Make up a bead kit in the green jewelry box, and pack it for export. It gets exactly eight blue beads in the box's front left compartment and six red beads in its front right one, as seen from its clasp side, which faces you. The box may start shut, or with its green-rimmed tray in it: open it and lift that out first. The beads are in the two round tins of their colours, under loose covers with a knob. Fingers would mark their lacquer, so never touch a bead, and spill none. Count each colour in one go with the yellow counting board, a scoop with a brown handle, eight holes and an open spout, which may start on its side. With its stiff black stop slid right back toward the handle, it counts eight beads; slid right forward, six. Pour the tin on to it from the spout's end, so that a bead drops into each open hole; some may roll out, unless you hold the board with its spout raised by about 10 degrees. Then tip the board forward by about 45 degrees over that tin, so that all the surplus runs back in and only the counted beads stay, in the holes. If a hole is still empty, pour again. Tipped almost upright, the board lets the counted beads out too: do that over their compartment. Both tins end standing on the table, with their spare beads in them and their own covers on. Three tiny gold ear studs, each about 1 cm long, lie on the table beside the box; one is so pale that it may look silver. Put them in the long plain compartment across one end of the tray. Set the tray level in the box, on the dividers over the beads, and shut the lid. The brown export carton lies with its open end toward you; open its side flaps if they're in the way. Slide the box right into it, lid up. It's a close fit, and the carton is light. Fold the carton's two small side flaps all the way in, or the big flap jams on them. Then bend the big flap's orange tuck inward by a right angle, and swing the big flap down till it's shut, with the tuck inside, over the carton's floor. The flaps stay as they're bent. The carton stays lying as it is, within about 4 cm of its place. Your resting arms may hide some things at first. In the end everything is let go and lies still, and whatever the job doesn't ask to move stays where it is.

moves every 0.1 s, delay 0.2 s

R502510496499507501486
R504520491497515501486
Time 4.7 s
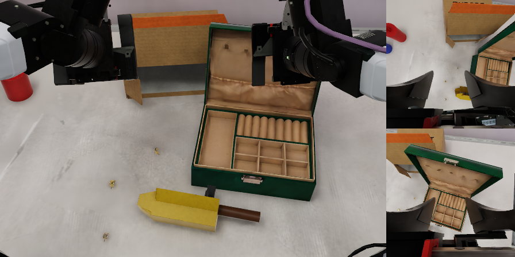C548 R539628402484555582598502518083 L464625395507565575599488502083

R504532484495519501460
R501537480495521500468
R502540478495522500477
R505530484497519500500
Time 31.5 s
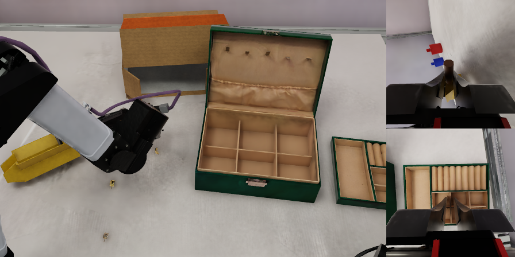C548 R600672375511564576599499487019 L444666398453540579524592468018

L494503494503497502490
L493502493502497502490
L494501493502497501490
L494500493502497501490
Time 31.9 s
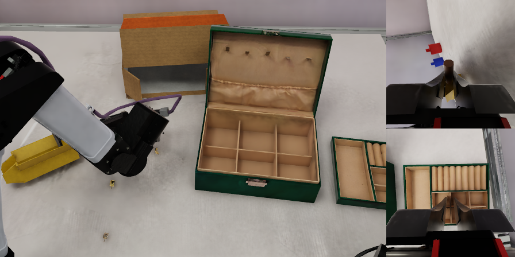C548 R600672375511564576599499487019 L444667398453539579522592467018

L494500493503497501490
L494500493503497501490
L494500493503497501490
L494500493503497501490
L494500494502497501536
L495500495502497501536
L497500498501498500531
hold
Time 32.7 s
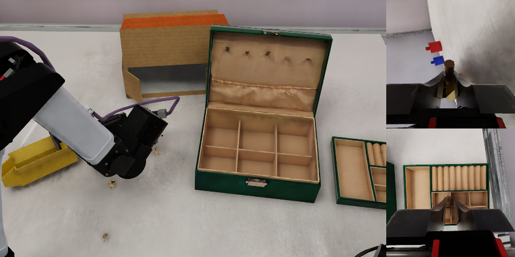C548 R600672375511564576599499487019 L442667397451538578522592469037

hold
hold
hold
hold
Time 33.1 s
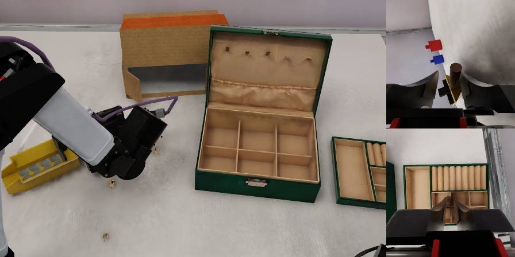C548 R600672375511564576599499487019 L442667397450537578523593470053

hold
hold
hold
hold
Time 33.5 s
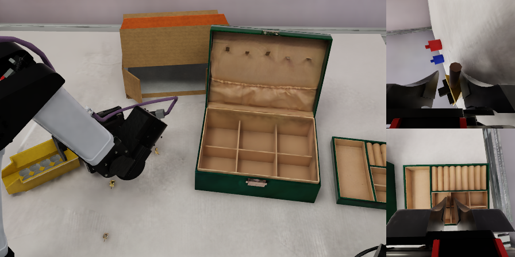C548 R600672375511564576599499487019 L442667396449537578522593470053

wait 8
R498499495498500502500 L500496493501498501500
R495498491495500503500 L499492485501496503500
R495492489494500504500 L502487476501496503500
R495485490494501503500 L505482470502496502500
R500477493496505503500 L510478469503497500500
R504470496497508502500 L512474471505498499500
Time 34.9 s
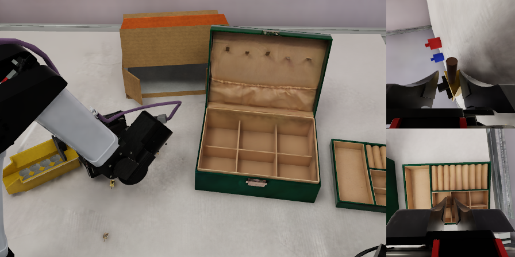C548 R599672371509569572599501487019 L443667392448537576519593467053

R496462503499511503500 L510475480504498494500
R488452511502512504500 L506478488503497489500
R486450517505511503500 L501482495502497488500
R483448524508511503507 L499478504505497484500
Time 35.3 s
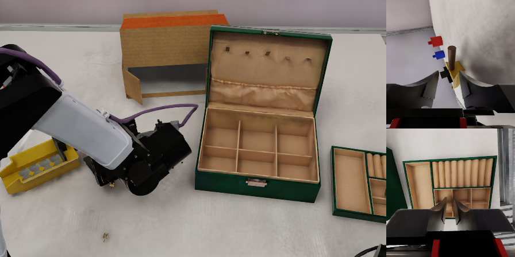C548 R595670365507578562598505482019 L449662386449537578520593469053

R481448529510512503507 L496476511507498483500
R477448533511512504505 L494473516509498481500
R474446536513512505500 L492473518510498481500
R473446538514512506500 L491477517509499483500
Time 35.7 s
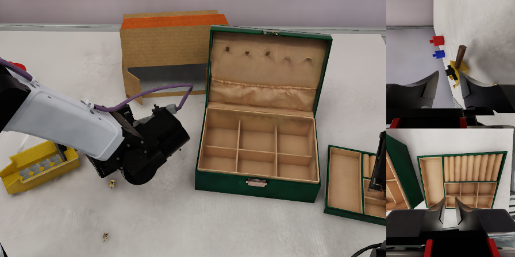C548 R583663363504584553597510477025 L449654388452539579535591476053

R470447540515512507500 L490481516508500484500
R478453538516510506500 L492487512506501488500
R475455539516510507507 L492487512507502487500
R471455540516510509507 L491487512508502486500
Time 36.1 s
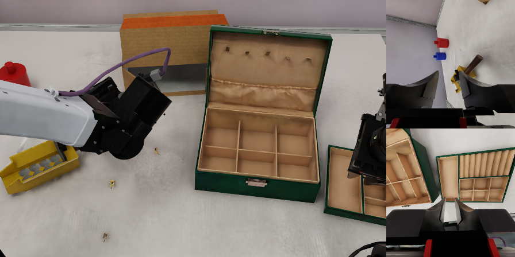C548 R573656365502586551595514472025 L445647393455538581549586487053

R462451542517509510506 L488486514509501484500
R466452543518508510500 L491486513508501486500
R465454542518509511505 L491486513509502485496
R462456541517509512500 L490489513509502485500
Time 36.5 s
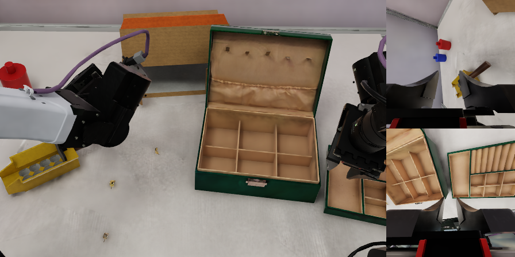C548 R565653366501588548593517468032 L442643396458537583557582492053

R454455542516508514500 L486489514510501484500
R458457541517507513500 L489489512509501486500
R458457542517509515500 L489489513509502486500
R455458541516509516500 L488490512510502485500
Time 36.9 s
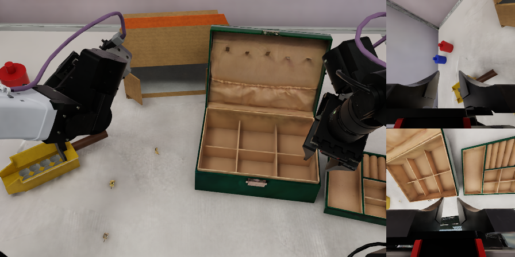C548 R554649369497589546591522464036 L436640400460535584568574501050

R447457542516509518500 L483490513511501484500
R457460541517507516500 L489492510509502487500
R466461539517507514500 L496493509508503489500
R462462539517507515507 L495494510509503487500
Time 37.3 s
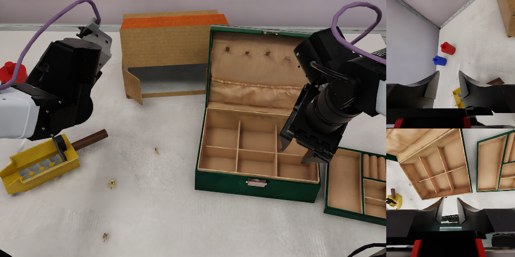C548 R545647370493589545588526460036 L431638402461534585574567507050

R450461541516507518507 L487494512511502485500
R438462541515507520506 L479493513513500482500
R450462540515507518500 L487492511512502485500
R460461540517506517500 L498491509511504487500
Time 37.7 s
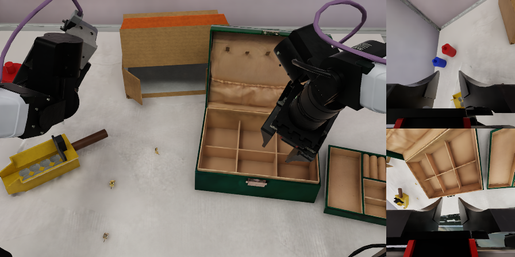C548 R536647371491590542585529456043 L425637405462533586579560512050

R456460540517507519500 L497492510511504487500
R445462540516506521500 L488494511512503485500
R447463540516505520500 L487495509511501486500
R442463541516505522500 L486494511512502485500
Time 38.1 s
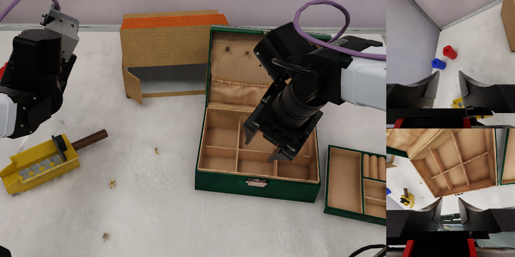C548 R529647372489590541581532451043 L421637407464532588584551516050

R451461539516505521500 L496492510511504488500
R442462539515505523507 L490494512513504486500
R449461537515504521507 L492495509511503488500
R441464537514504523505 L488498511512503486500
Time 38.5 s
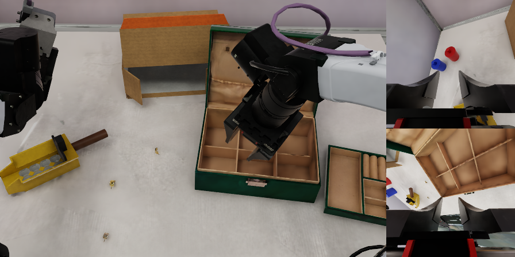C548 R522648374487590541578535448044 L416637409465530588588543520050

R435465536513505525500 L485499513512503485500
R441463535514504524500 L490500512511503487500
R448461534515503522500 L495500509509504490500
R446461535514504523500 L495499511511505489500
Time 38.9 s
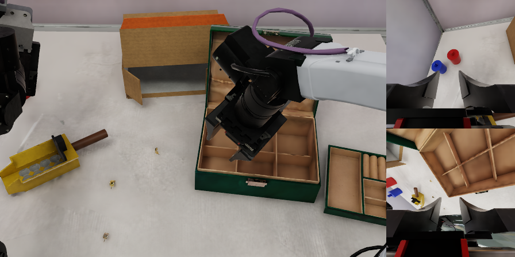C548 R512651376483590539574538445049 L407638411464528589591532527050

R450460534514503522500 L497497509510505490500
R439465535513503524500 L486499511511503488500
R433468533512503525500 L481500512513503486500
R439464533513503524500 L487498511512504488500
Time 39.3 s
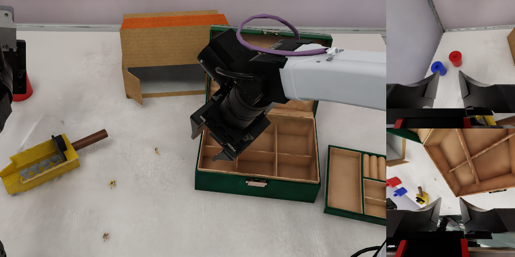C548 R507652377480590539570541442049 L404639413466527590593524528050

R448460532514502523500 L496496508510504491500
R458455531514502522500 L507492506509506494500
R449458533513503523500 L496494509511505493500
R437464533512503525500 L480500511512502490500
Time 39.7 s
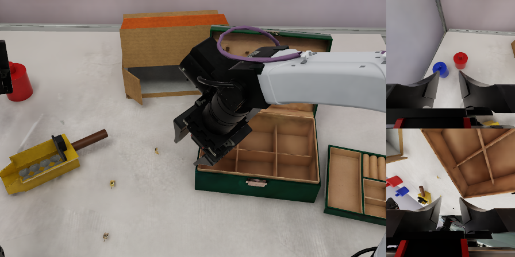C548 R500655377476589539567544440049 L397641415466525591594514531050

R440465532512503524500 L481501509510502491500
R435468530511503526500 L476501510511501490500
R446461530512503524500 L491490510512504493500
R449457531513502524500 L494485511512505495500
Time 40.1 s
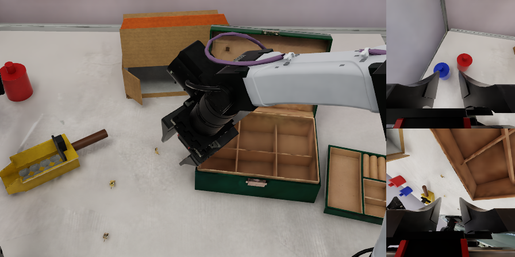C548 R493658379473589538563546438049 L391645416465525590594507534050

R442461531512502525500 L490488509510503496500
R447459530513502523500 L495486509510503497500
R437465530511502525500 L488491509509502497500
R445462528512502523500 L493488509509502498500
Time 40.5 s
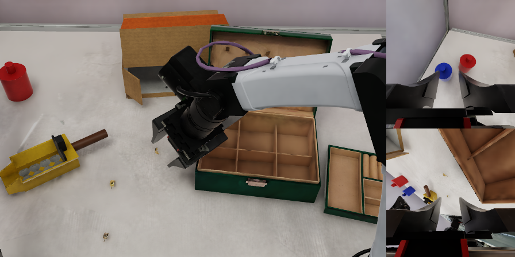C548 R488660380470588538559548435049 L387648417466525591594501535050

R437463530511503526500 L487490509509501497500
R445459528512502524500 L491486508509502498500
R449456528512501524500 L493484509509503499500
R443459528512501525500 L497485506507502501500
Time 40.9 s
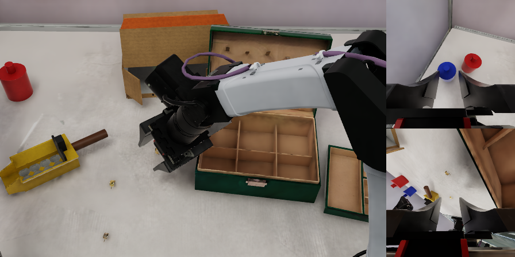C548 R480664381467587537555550433049 L383652417464526590593498538050

R447456528512501525500 L500483507507503502500
R439461528511501526500 L500487504505502502500
R438462526511500527500 L499489503503501503500
R443457526511500525500 L499489503503501503500
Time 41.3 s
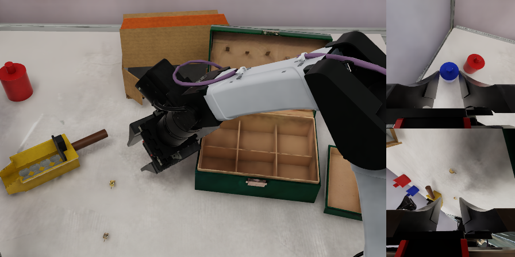C548 R475667381463585537552552432049 L382652417464526589592497538050

R450453525512500524500 L500489503503502503500
R450452525512500524500 L500490502502501503500
R450455525512500524500 L500491502502501503500
R449459524512498523500 L500491502502501503500
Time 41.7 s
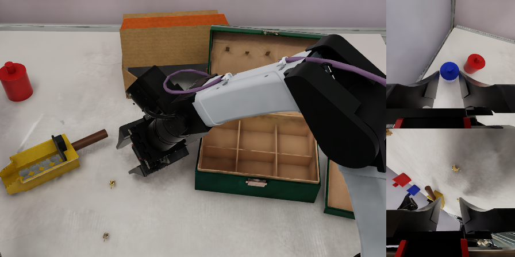C548 R469668382459583537548554431049 L382652417463527589592497539050

R450460522512497522500 L500490503503502503500
R453461522512496521500 L500489503503502503500
R456461522512496520500 L501489503503502503500
R455457522513496521500 L501489503503503503500
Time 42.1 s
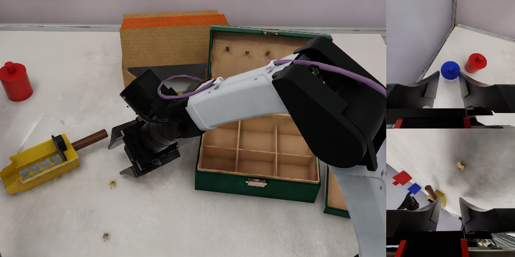C548 R465671383456582536547555431049 L381653416462528588592498540050

R455455522514496521500 L501489504503503503500
R456456521514496520500 L501489503504502503500
R458458520514496519500 L501489504504502502500
R462458519513496518500 L502489504504502501500
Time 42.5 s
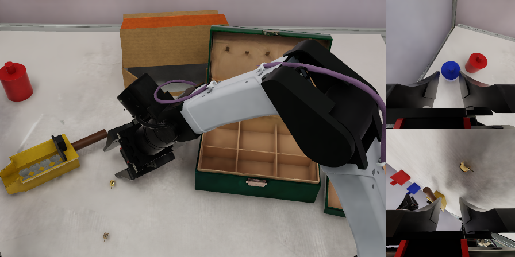C548 R462672383453581536546557432049 L381653416462528588592500539050

R465458519512496517500 L501490503503502501500
R467458518512497516500 L501492502503501501500
R468459518512497516500 L501492502
R469458518512497516500 L500494501
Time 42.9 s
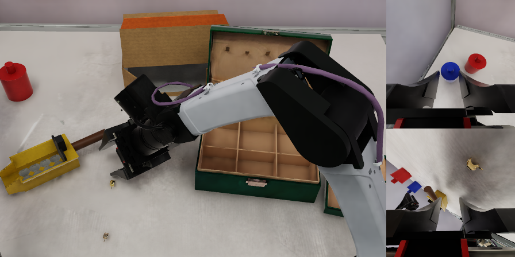C548 R460672384452579537546559433049 L381652416463526589592500538050

R469458518512497516500 L500497500
R470459518512497515500
R474462516511498514500
R480471512509499512500 L501502500
